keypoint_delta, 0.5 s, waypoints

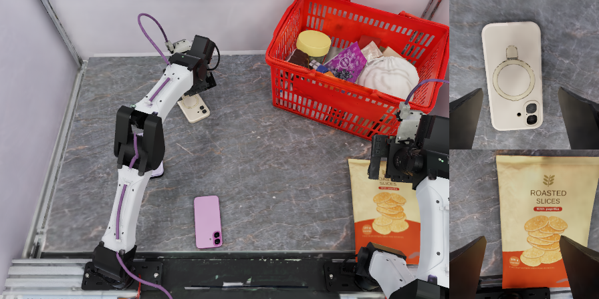R 372 793 381, 5 83 56, 100 0 -10, 82. L -136 892 717, -26 79 55, 90 -1 44, 81. Camera 957, -3 87 49, 100 3 0

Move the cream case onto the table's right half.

R500500500496500500504500500 L497510502495501503490497494
